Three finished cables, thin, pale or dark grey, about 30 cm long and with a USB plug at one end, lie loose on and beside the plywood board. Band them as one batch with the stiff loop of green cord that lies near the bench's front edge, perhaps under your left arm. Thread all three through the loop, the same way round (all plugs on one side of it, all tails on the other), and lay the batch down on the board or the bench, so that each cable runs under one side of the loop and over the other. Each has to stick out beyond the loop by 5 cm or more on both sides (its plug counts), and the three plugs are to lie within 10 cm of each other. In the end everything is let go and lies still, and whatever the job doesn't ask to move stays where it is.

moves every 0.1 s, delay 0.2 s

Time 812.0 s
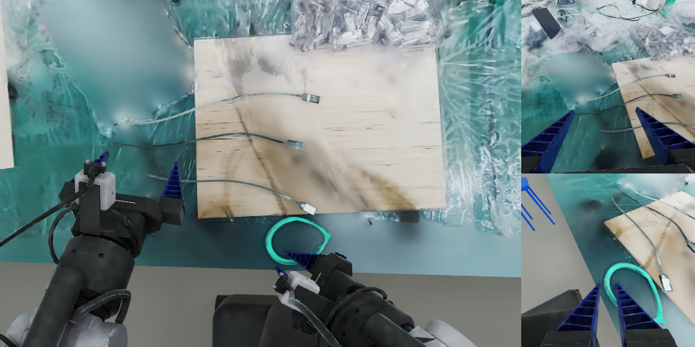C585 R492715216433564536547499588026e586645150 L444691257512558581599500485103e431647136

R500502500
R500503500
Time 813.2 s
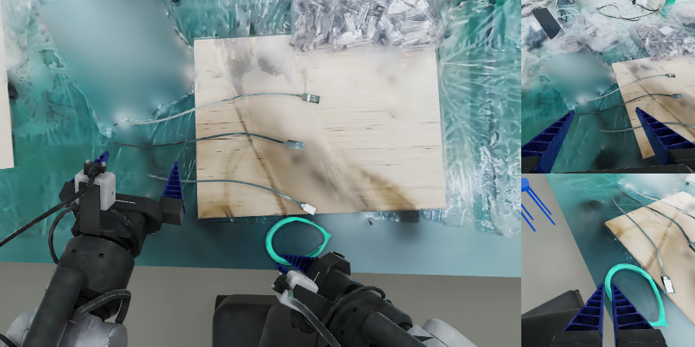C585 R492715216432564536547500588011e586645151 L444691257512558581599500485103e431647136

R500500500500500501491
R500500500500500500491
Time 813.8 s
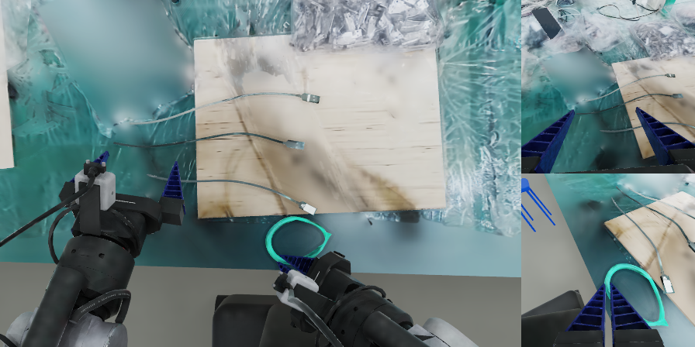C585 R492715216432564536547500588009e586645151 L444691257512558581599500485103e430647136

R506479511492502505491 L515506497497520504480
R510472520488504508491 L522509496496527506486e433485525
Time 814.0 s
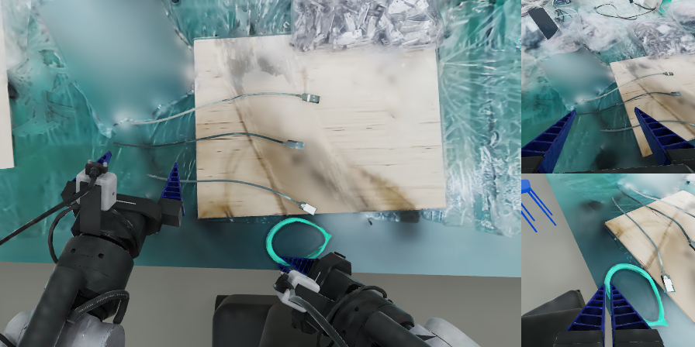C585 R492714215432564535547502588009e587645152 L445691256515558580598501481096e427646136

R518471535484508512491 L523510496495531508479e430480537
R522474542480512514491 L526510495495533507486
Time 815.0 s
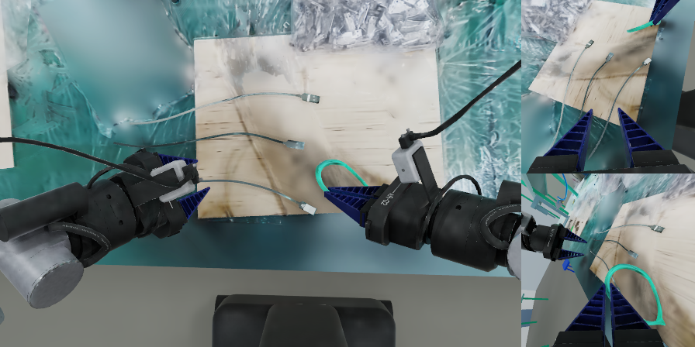C585 R511694246414542529551573546009e601636175 L466700250559576528535507407040e390631178

R535500542484518521491 L523511496495531507491
R527503534488513516491 L523514497496522505495
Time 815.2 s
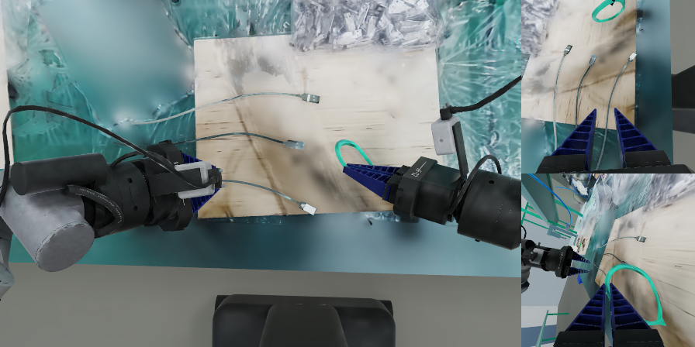C585 R518693254412531535542585531009e597639176 L471702248559580511511505401029e393631189

R521507525492509511491 L522518497497515504500
R511506515496505506491 L515517496498507502500e514501518
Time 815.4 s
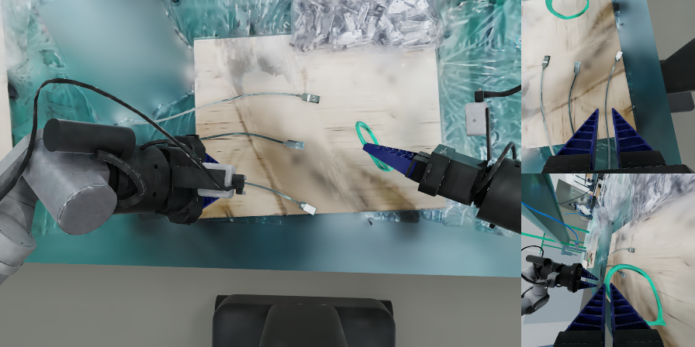C585 R525693262412522542532593518009e593642179 L476704247556582497491503400023e399632199

R505506507498503502491 L509512499e505497510
R501502503 L502507499
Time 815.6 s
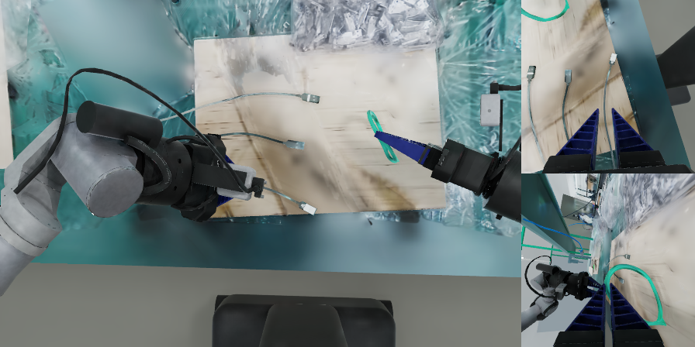C585 R528695265413518546526596512009e590643183 L480708246554583491482501402023e403633203

R501499502 L501502499
R500499502
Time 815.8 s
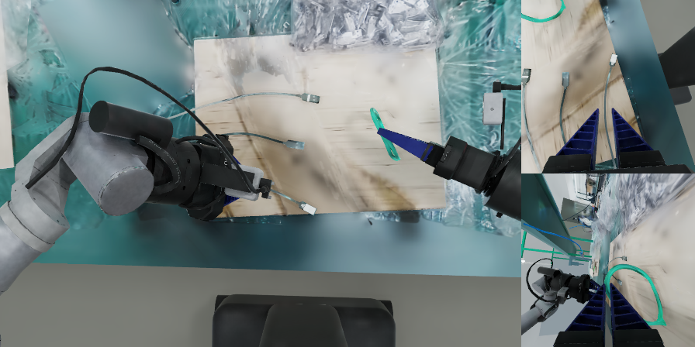C585 R529696266413518547525596511009e589644184 L482710246554584490481500402023e404633205

hold
hold
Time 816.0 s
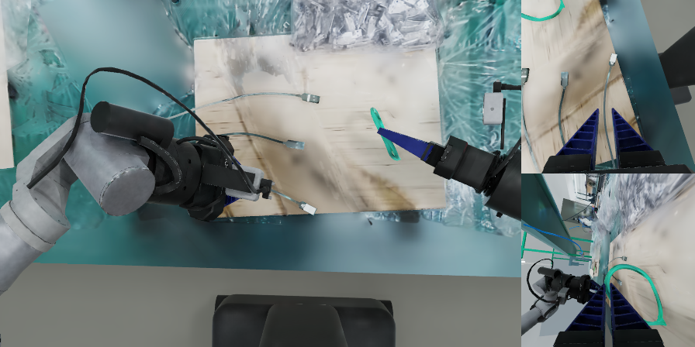C585 R529696266413518547525596511009e589644184 L482710246554584490481500402023e404633205

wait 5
L499503500
L497505501
L495506502
L496507501
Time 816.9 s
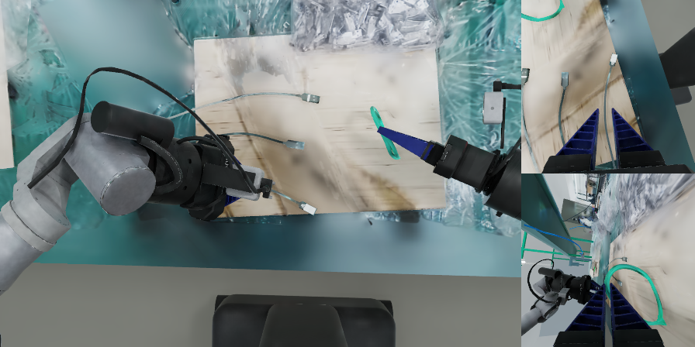C585 R529696267413517547525596511009e589644184 L482710246554584490482500402023e404633205

L498507500e498495504
L497507500
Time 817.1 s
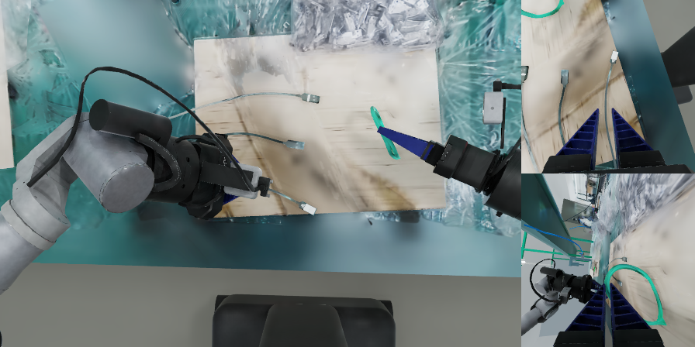C585 R529696267413517547525596511009e589644184 L481712246554583490482500402023e404632205

L498506500
L497505500e500499502
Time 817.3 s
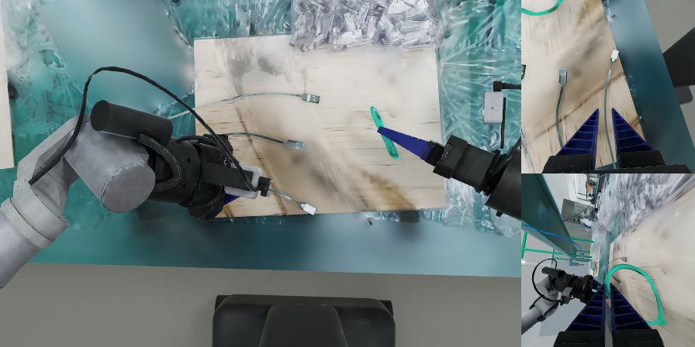C585 R529696267413517547525596511009e589644184 L481713246554583490482500402023e404631207

L498505501e500499501
L498505501
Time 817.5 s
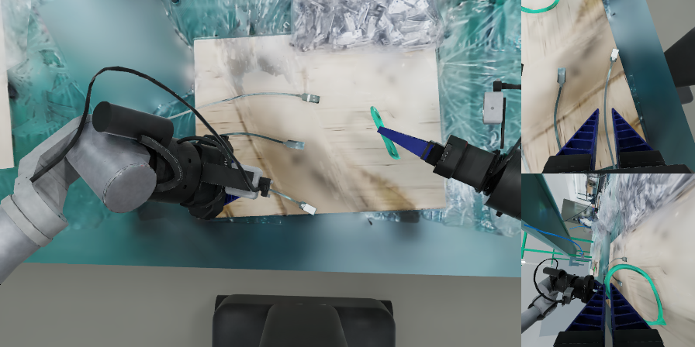C585 R529696267413517547525596511009e589644184 L481714246554584490482500402023e404630208

L498504501e499497503
L496506500e500498501
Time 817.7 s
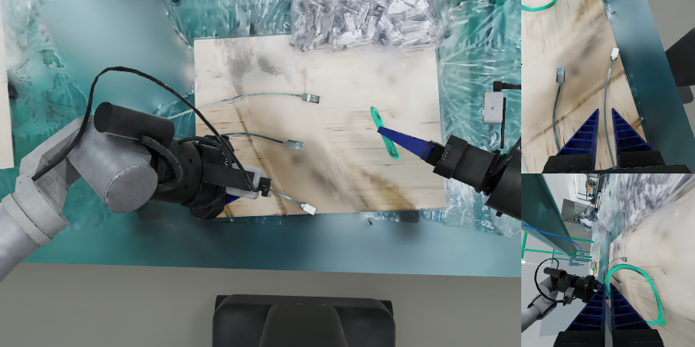C585 R529696267413517547525596511009e589644184 L481714246554583490482500402023e404629209

L500500500
L500500500500500500500
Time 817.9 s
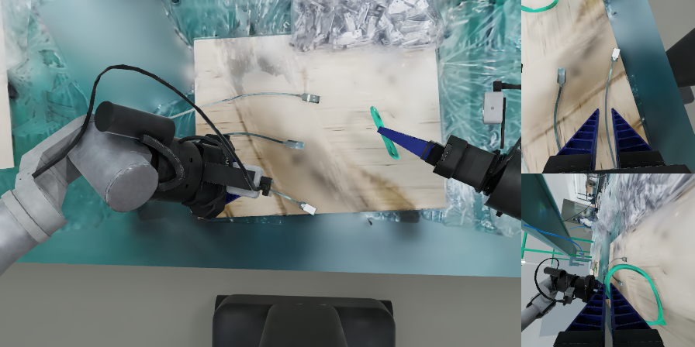C585 R529696267413517547525596511009e589644184 L482714247554583490482500402022e403627210

hold
hold
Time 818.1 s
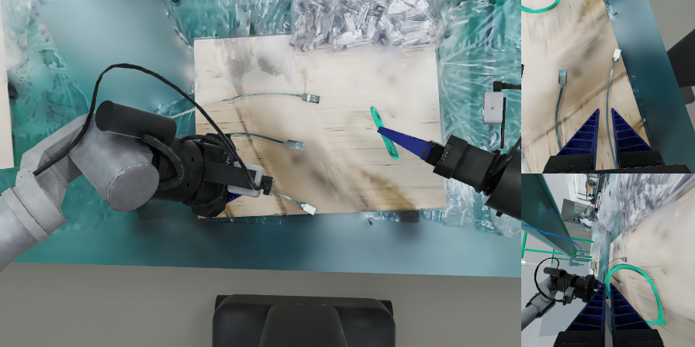C585 R529696267413517547525596511009e589644184 L482714247554583490482501402022e404627211

L499501500500500500478
L499501500500500500478
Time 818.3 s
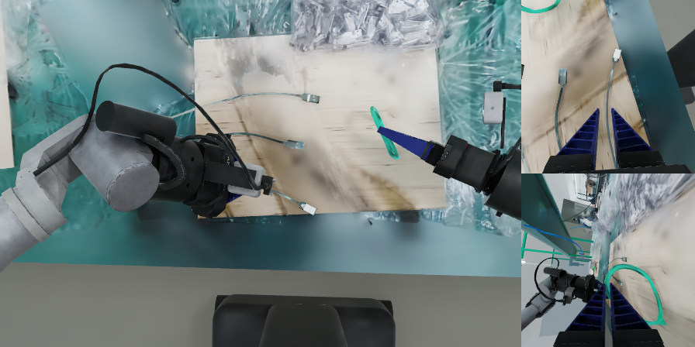C585 R529696267413517547525596511009e589644184 L482714247555583491482501402022e404627211

L499501500500500500489
hold
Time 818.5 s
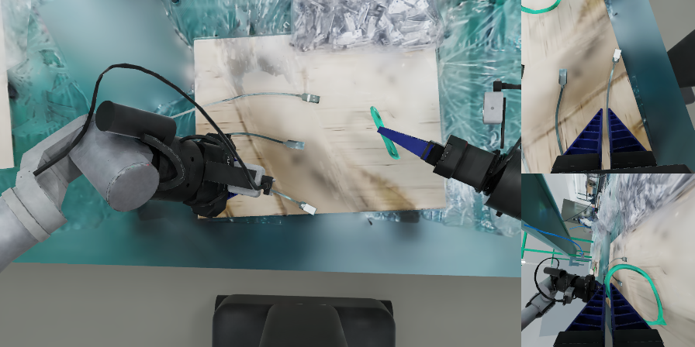C585 R529696267413517547525596511009e589644184 L482714247555583491482501402006e404627211

hold
hold
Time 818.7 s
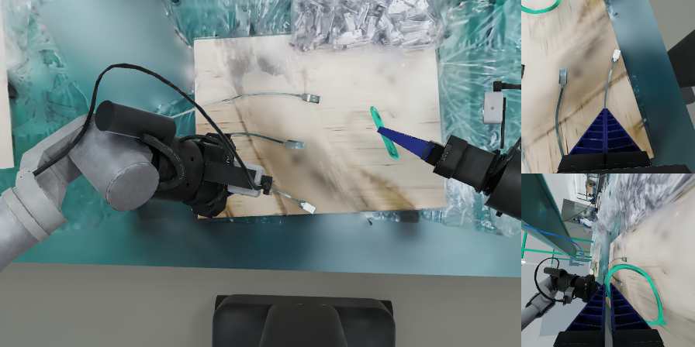C585 R529696267413517547525596511009e589644184 L482714247555583491482501402002e404627211

L501496501500498500499
L504492502500495499499
L512483507501490497499
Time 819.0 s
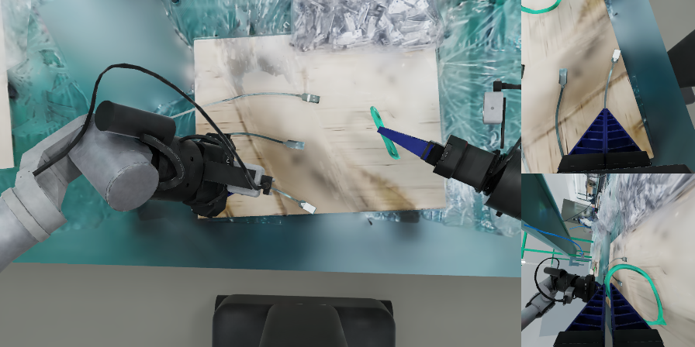C585 R529696267413517547525596511009e589644184 L482714247555583491483500401002e403627211

L518476511501486496499
L524477515502481494499
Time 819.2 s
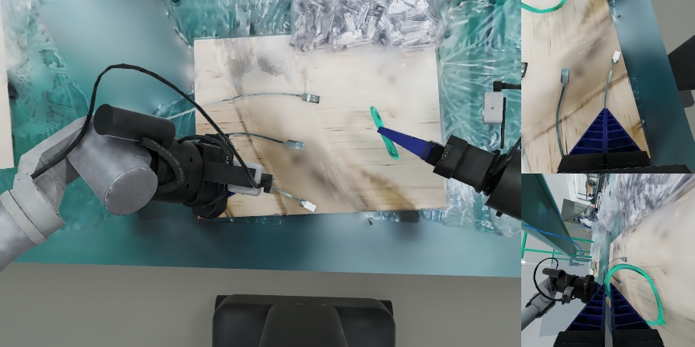C585 R529696267413517547525596511009e589644184 L483713247556583493488500401002e402626210

L528482517503477493499
L530489515502476492499
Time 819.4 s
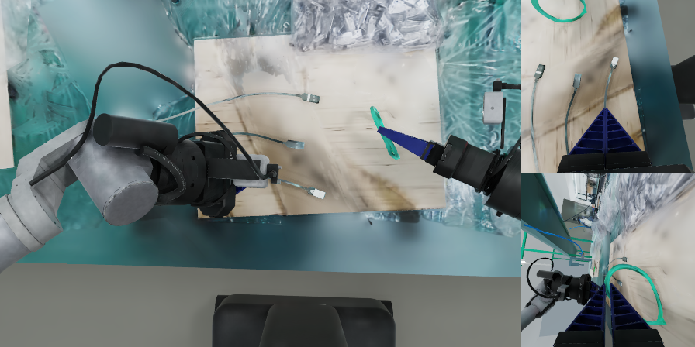C585 R529696267413517547525596511009e589644184 L486709250558581501501500400002e401626209

L532491515502476491499
L523494511501482493499
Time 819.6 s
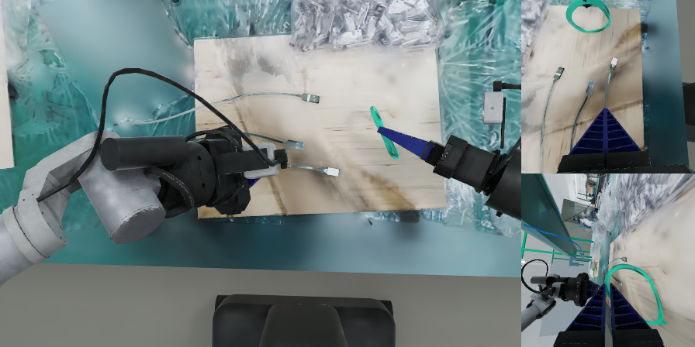C585 R529696267413517547525596511009e589644184 L491706254560579513519502402002e401628207

L517494506501489495499
L508496505501495498499
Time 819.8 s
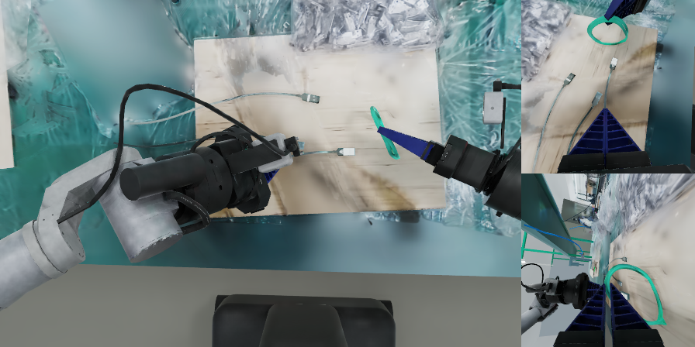C585 R529696267413517547525596511009e589644184 L497705256561575524535501406002e403632204

L505497501
L501497502
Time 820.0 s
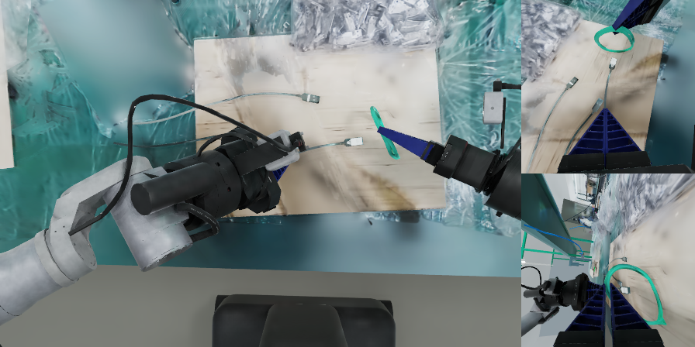C585 R529696267413517547525596511009e589644184 L499705257561574528541500409002e405635203

L501497502
L501497501
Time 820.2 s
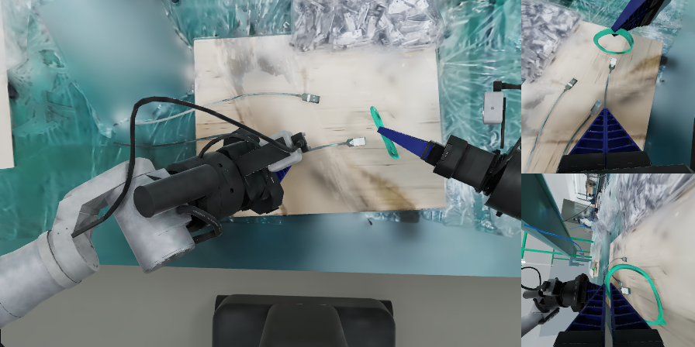C585 R529696267413517547525596511009e589644184 L500705257562574528542500409002e405635202

L501498501
hold
hold
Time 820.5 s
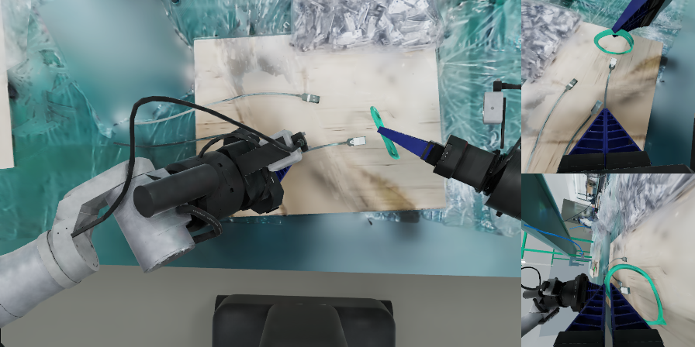C585 R529696267413517547525596511009e589644184 L500704257562573528542500409002e405635202

hold
hold
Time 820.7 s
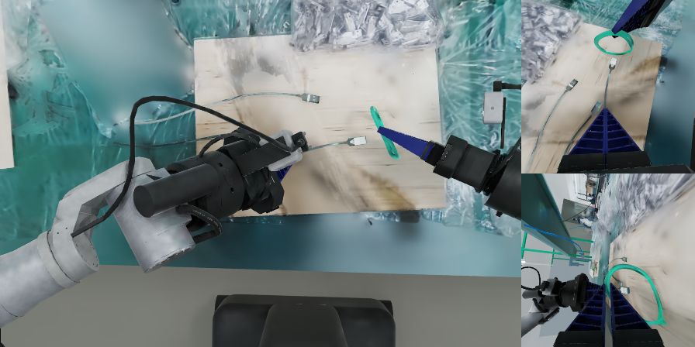C585 R529696267413517547525596511009e589644184 L500704257562573528542500409002e405635203

L505499501
L510498503
L521497505
L528497507
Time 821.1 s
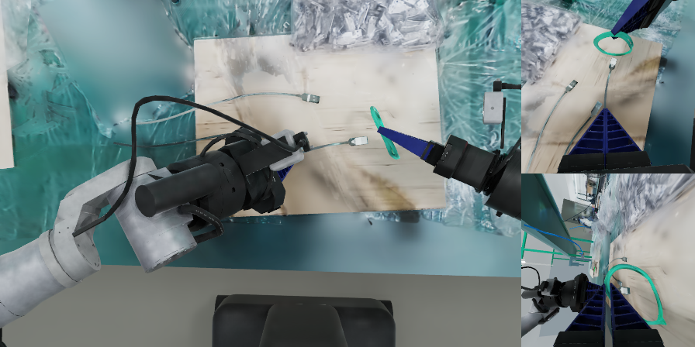C585 R529696267413517547525596511009e589644184 L501704257562573528541500409002e406636203

L533500507
L531505507
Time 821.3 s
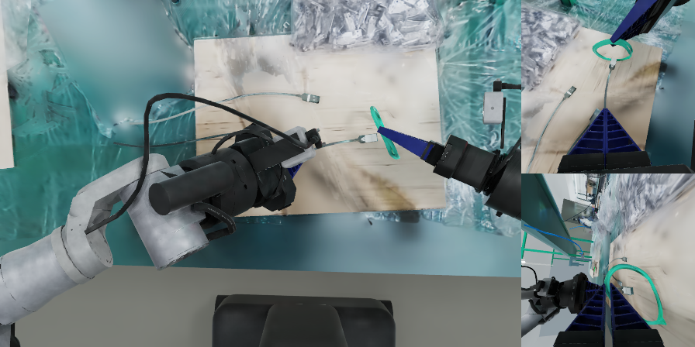C585 R529696267413517547525596511009e589644184 L506703259562573528542500409002e410637205

L530511504
L530513504
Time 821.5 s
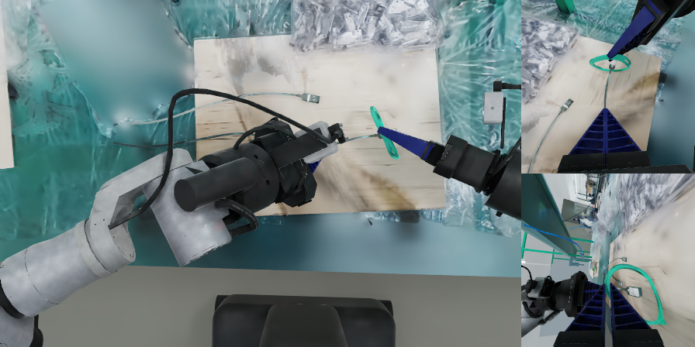C585 R529696267413517547525596511009e589644184 L513703260562573529542500409002e416639207

L529514503
L528514504
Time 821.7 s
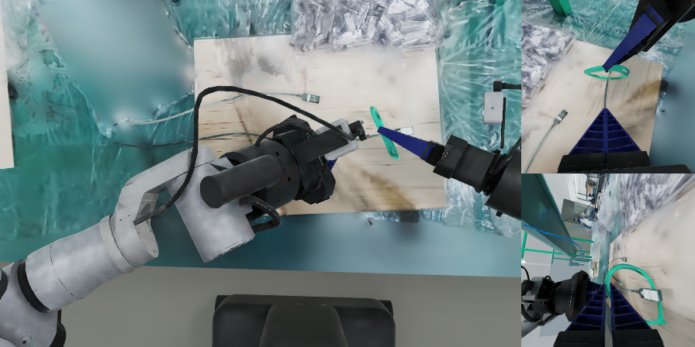C585 R529696267413517547525596511009e589644184 L519705261562573529542500409002e422641208

L520511503
L513508502
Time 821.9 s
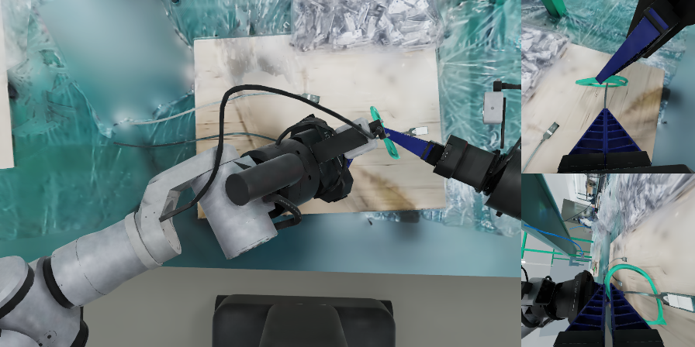C585 R529696267413517547525596511009e589644184 L525707261562573528542500409002e427642209

L506505501500500500514
L503502499500500500511
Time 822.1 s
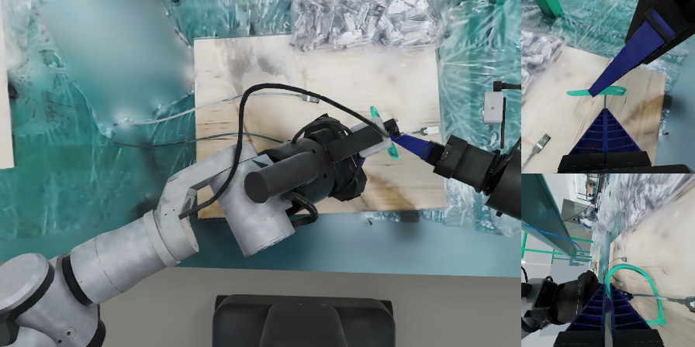C585 R529696267413517547525596511009e589644184 L529709262562573528542500409002e432643210

L500501499500500500507
hold
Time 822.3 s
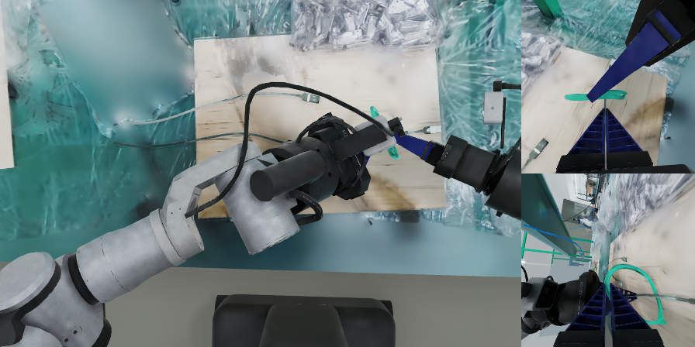C585 R529696267413517547525596511009e589644184 L530710262562573528542500409008e433643210

hold
hold
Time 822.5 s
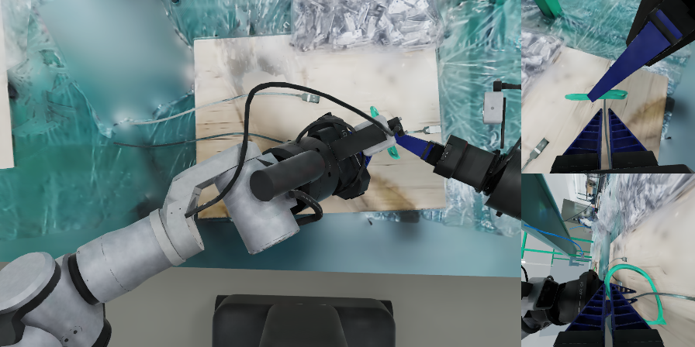C585 R529696267413517547525596511009e589644184 L530710262562573529542500409012e433643210

L496497498
L492493498
L478490498499503503500
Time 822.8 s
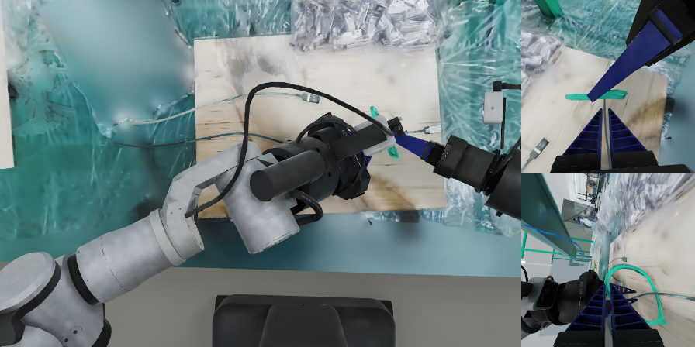C585 R529696267413517547525596511009e589644184 L530709262562573529542500409012e432643210

L467488499499505505500
L452491504499508508506
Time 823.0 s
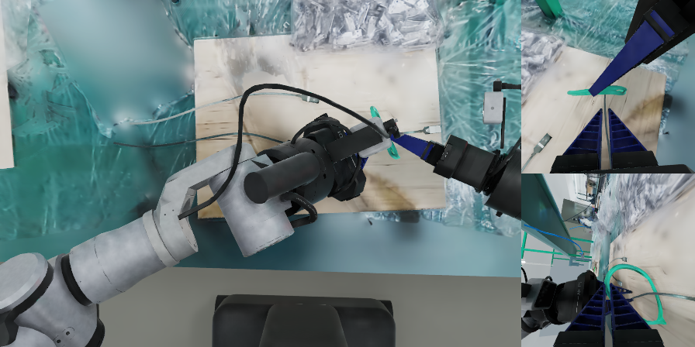C585 R529696267413517547525596511009e589644184 L527708261562574527541500409012e430642210

L445495504497511510506
L439499507497512511507
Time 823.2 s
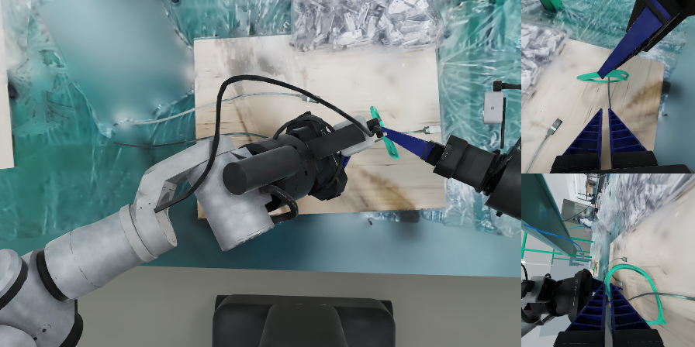C585 R529696267413517547525596511009e589644184 L519706261560577524536500407013e424639212

L440500507497512511500
L439503507497510511500
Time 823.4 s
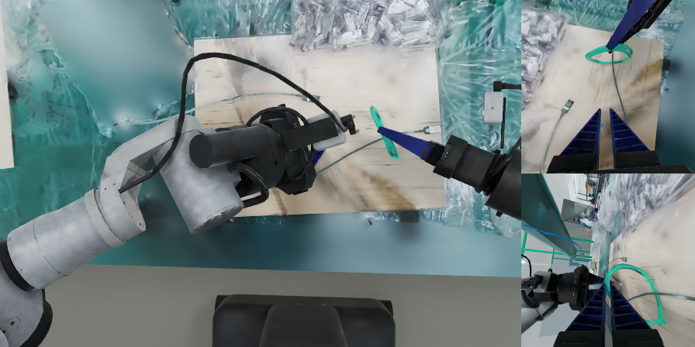C585 R529696267413517547525596511009e589644184 L508706262556581517528501404017e418633215

L441504506498510510500
L450507505498507508500
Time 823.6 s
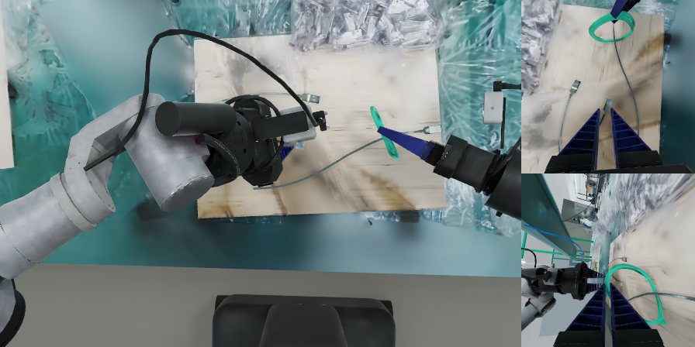C585 R529696267413517547525596511009e589644184 L495706264550586511519501402020e413628217

L459510505498504505500e492498495
L474509502499502502500e496503494
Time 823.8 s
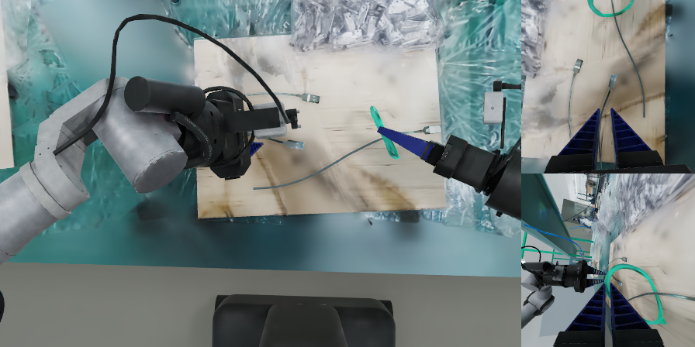C585 R529696267413517547525596511009e589644184 L484707265545589506512501401020e410625217

L484508501
L494504501
